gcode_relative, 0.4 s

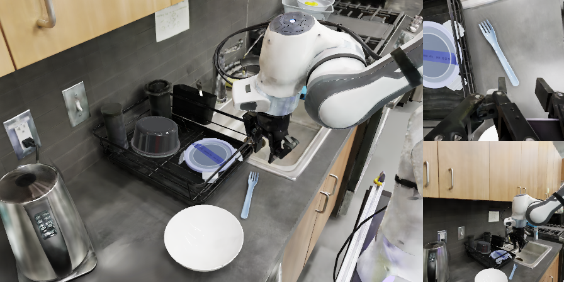R 330 -38 194, 13 -20 -97, -96 24 -18, 41. Camera 107 600 726, 40 -69 -60, -87 -50 0

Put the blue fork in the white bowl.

G91 G1 X12.1 Y-0.2 Z-68.8 A-2.4 B3.0 C16.6 S34.3
